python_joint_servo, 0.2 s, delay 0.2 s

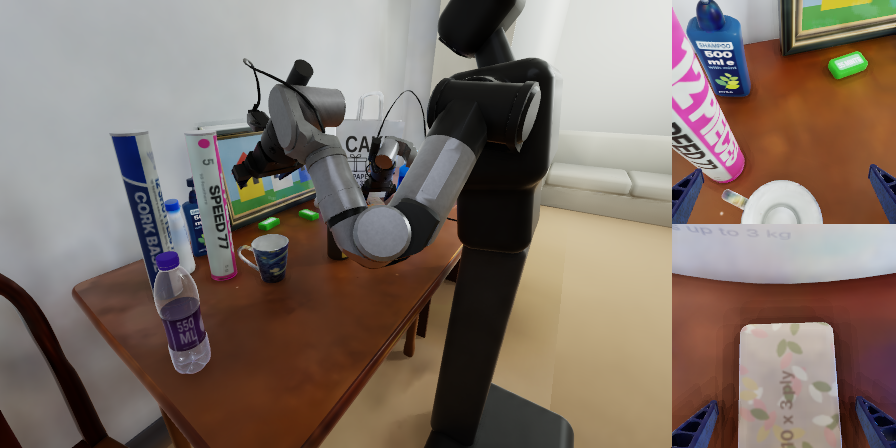R joints -34 -25 10 -89 0 90 -29, 486 -350 24, 42 -41 -81, -70 -71 0, 86. L joints -14 46 29 -130 60 88 83, 438 319 271, 77 -23 -60, -26 -97 4, 103. Camera -142 802 476, 54 -74 -40, -81 -59 0
right.servo_j([-0.590, -0.435, 0.174, -1.545, -0.001, 1.563, -0.512])
right.gripper.move(0.086)
left.servo_j([-0.245, 0.809, 0.508, -2.272, 1.041, 1.537, 1.443])
left.gripper.move(0.103)

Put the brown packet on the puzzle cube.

right.servo_j([-0.590, -0.431, 0.177, -1.524, 0.002, 1.544, -0.509])
right.gripper.move(0.087)
